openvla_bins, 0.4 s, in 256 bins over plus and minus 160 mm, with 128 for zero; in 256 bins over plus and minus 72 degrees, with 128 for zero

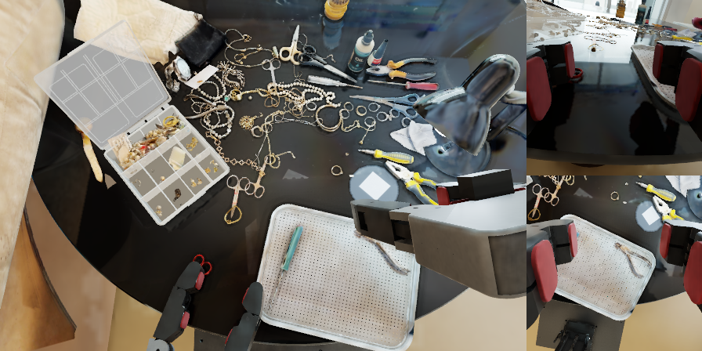R 203 42 524, -9 0 100, 98 -17 9, 106. L -71 198 685, 33 -83 45, 94 28 -18, 106. Camera 753, 3 -30 -95

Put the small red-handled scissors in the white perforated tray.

128 128 128 128 128 128 255 120 143 124 128 126 124 255
